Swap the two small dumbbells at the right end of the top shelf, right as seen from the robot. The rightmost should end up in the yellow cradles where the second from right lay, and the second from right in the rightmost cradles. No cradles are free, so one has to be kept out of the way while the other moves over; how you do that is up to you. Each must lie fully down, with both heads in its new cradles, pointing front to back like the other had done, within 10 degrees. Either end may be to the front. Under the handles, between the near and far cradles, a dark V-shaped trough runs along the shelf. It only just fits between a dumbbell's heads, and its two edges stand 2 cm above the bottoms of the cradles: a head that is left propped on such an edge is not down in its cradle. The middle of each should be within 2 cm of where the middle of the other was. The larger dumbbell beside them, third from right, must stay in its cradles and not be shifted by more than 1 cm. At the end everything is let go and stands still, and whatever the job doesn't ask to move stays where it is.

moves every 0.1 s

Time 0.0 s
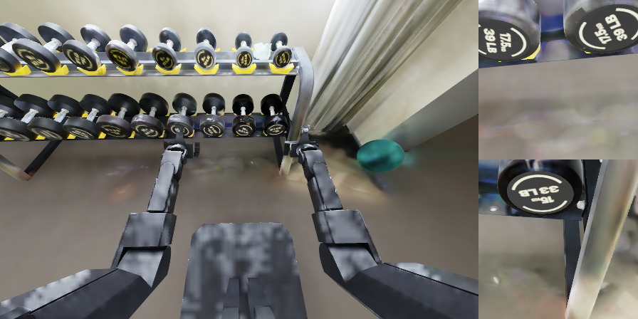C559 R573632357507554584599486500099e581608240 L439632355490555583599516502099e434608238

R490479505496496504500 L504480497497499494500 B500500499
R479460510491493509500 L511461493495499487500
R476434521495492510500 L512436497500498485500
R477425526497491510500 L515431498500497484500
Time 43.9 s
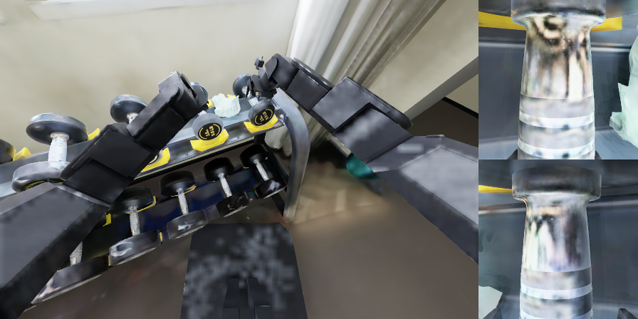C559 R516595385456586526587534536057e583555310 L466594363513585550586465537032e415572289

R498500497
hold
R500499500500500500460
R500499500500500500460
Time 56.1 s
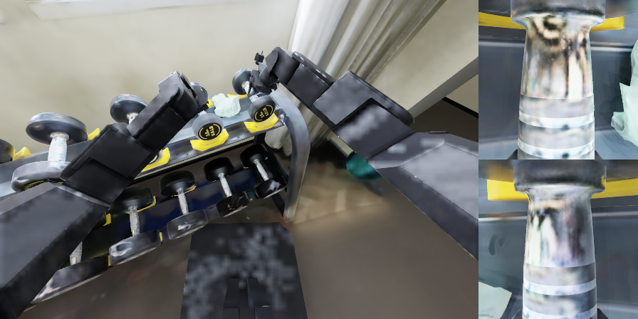C559 R516591387455586526587534537032e583553311 L466594363513586550586465537032e415571290

R497473504503500501490 L500485500
R497469504503500502490 L501480501
R498462504503499502490 L500470502
R499457504 L500464501
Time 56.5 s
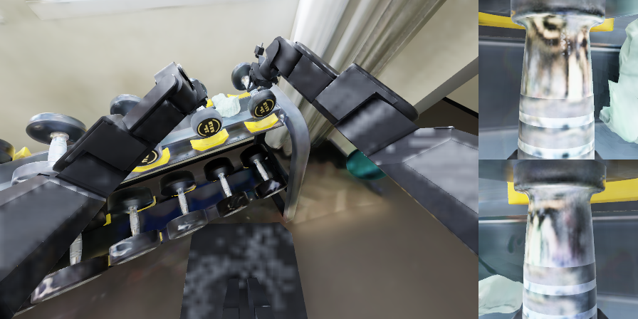C559 R515584386455586525586534538032e583550312 L466588363513587548586466538032e414566293

R504449501502501501490 L503453501502501500490
R508443497501501500490 L506445501501500500490e491443525
R516451498 L517454507e503446527
R526463503503500501490e524474498 L525465512503501503490
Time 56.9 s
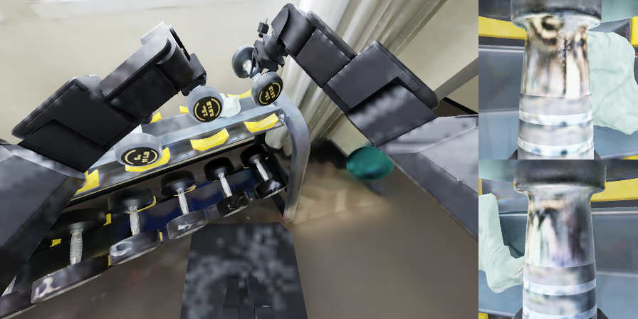C559 R517569384454586524585535539032e587543313 L469570364513586550586465538032e413550301

R531477505e525476496 L526482513
R539490507501503497490 L534500512497500500490
R538496508 L535507514496499500490
R536497508 L532506517497498500490e534493516
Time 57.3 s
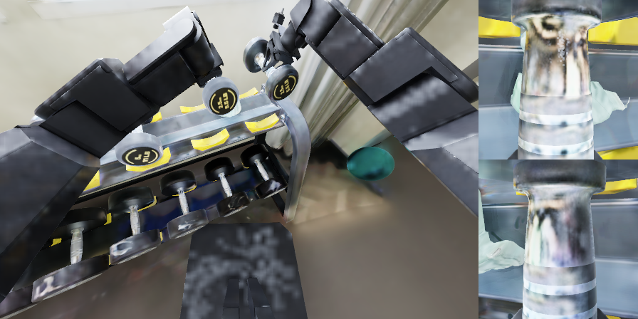C559 R529566386456586525586533539032e595538311 L483568368514586548586465537032e423545308

R537497509 L531501520
R539496510500503501490e520485492 L530496521
R539494510500504502490e520482492 L531496522
R544494512501504499490 L533498520
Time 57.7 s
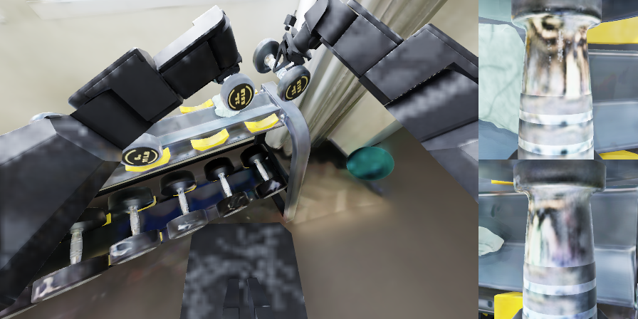C559 R539566387455586524585534541032e601535308 L495569374513587548586466537032e436544313

R545493512500505500490 L534499519
R543494511500505500490 L532498519
R542494511500504501490 L532499519
R542492511500504502490 L533501519
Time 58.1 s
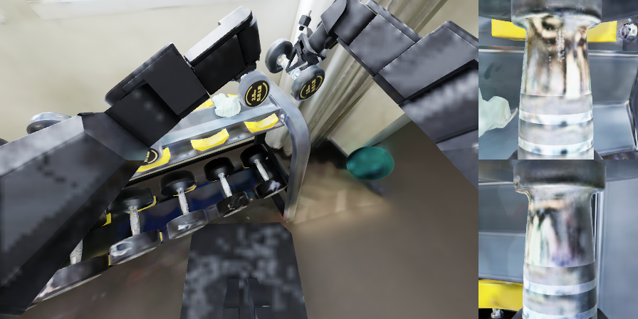C559 R551567388456587523585532541032e606533306 L508570381513586548586466538032e450544315

R540491511500505502490e512483494 L531503516
R535489510501505502490e511481495 L524513511
R530490509501505499490 L517519508
R523492507500504501490 L512525505
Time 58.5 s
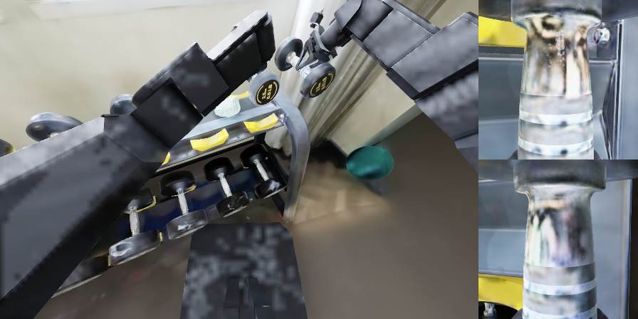C559 R559566390456586524586533540032e608529305 L516573386513585550585464538032e460546315

R517495506500503501490 L508525500497499501490
R513495505500504501490 L506523496
R511494505500504501490 L507516497
R510493505500503501490e503486499 L509511498
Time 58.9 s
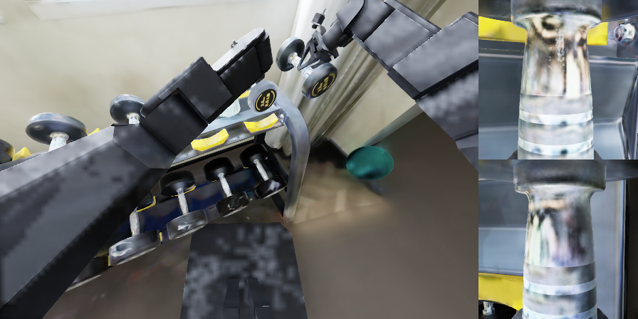C559 R560567390455586524586534539032e609529305 L515581386512587548585466541032e462551314

R510493504500503501490e503484499 L510509497
R513493505501503499490 L511509495
R513493505501504501490 L512509495
R512495504500503501490 L512509495
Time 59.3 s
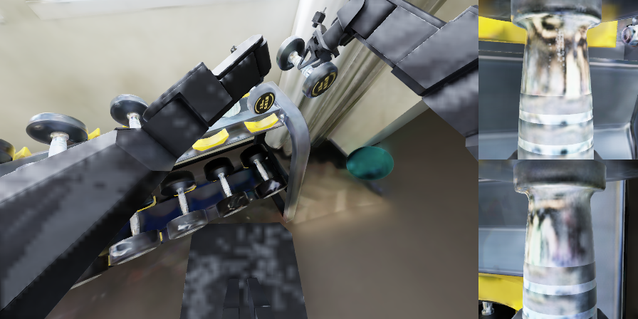C559 R561566391456586524586533539032e609526305 L514584386512587548585466541032e462553313

R509496504500503501490 L512509495
R508495503 L512506495
R505495502e502490499 L511503495
R502497501e501491500 L512501496
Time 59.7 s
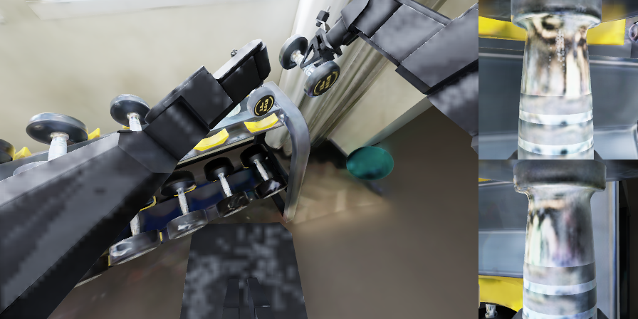C559 R563565391455586525586534537032e610525304 L514586386512587548585466541032e462554313

R501498501 L512499496
L512499496
L512499496
L511500496
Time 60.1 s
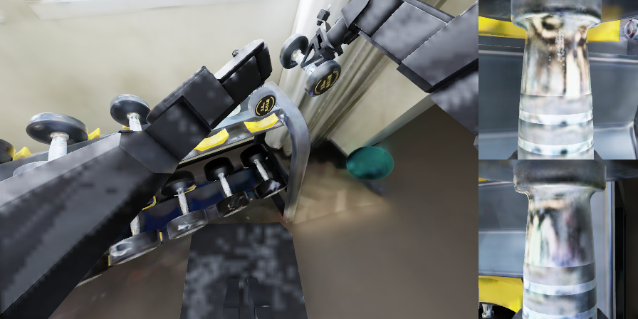C559 R563565392456586526587533537032e610524305 L516586386512587548585466540032e463554313

L507500497
L502500498
L498501500
L497500501
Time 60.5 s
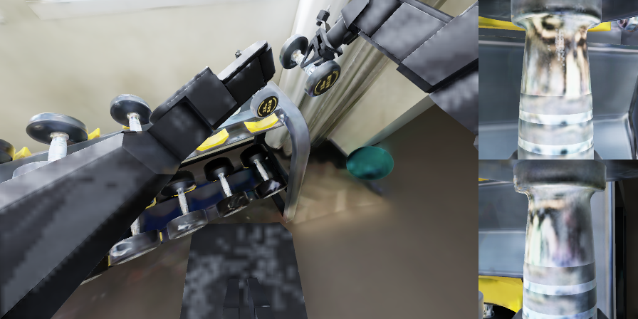C559 R563565392456586525587533537032e609524305 L518586385513587548586466539032e464554312

L497499501
L497499501
L498499501
L498499501
L498498501
L498498501
L499498500
L499498500
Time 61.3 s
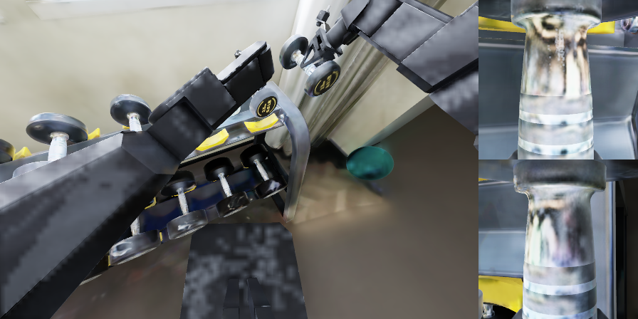C559 R563565392456586525587533537032e609524305 L517587385512587548586466539032e464554312

L500498500
L501498500
L502503500
L504507499
L505513498
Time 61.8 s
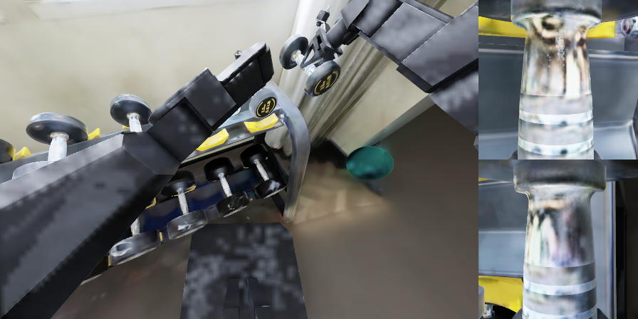C559 R563565392456586525587533537032e609524305 L517588386511586549586466539032e464555312

L506517495
L507517494
L508515494
Re500491500 L509512496
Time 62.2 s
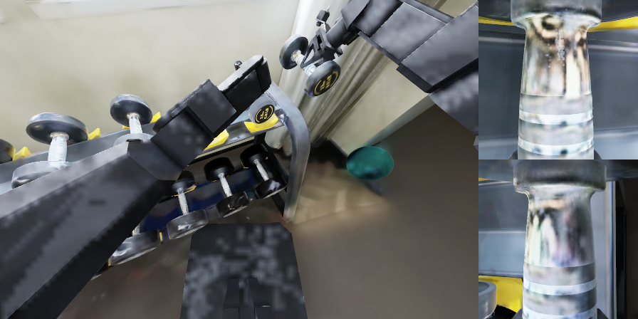C559 R563565392455586525587534537032e609524305 L517594385511587549586467539032e464559310

Re500490500 L509511497
R502499499 L506513495
R503499499 L504514494
R503500499 L503512494497500499527
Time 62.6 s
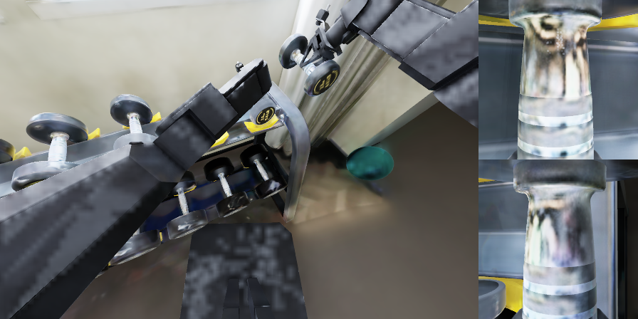C559 R563565392456586526587533537032e609522305 L518596386512586550586466538032e465560310

L504509494497500499527
L501497492497500500525e495493503
L495505482492499501506e490493503
R497499499 L485512478491499502500
